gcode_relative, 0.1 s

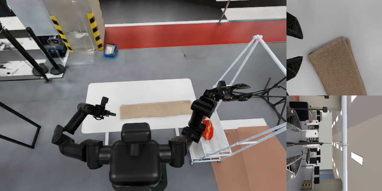R 326 -698 656, -1 -98 22, -100 1 0, 50. L 423 234 130, 28 -32 -90, -36 -91 21, 38. Camera -141 -40 1411, 51 -1 -86, -2 -100 0

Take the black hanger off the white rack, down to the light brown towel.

T1 G91 G1 X-2.2 Y-1.7 Z0.4 A0.2 B0.3 C0.5 S49.8
T2 G91 G1 X0.0 Y0.0 Z0.0 A0.0 B0.0 C0.0 S36.9
